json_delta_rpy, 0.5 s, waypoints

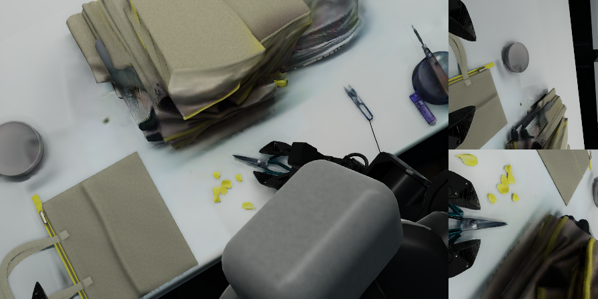R 252 -93 18, 52 49 -70, 68 -73 0, 45. L 270 439 213, 75 -33 -58, -39 -92 2, 92. Camera 160 56 1106, 14 -8 -99, -50 -87 0

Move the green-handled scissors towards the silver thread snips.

{"right": {"position": {"x": 3.2, "y": 3.3, "z": -12.0}, "rotation": {"roll": 0.0, "pitch": -0.1, "yaw": 0.0}, "grip": 0.47}}
